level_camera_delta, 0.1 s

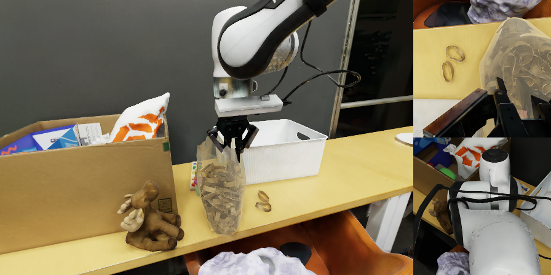R 62 240 496, 2 100 2, -98 2 -19, 20. Camera 427, -1 34 94, 100 4 0

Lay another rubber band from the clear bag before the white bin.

R495513501499500503499
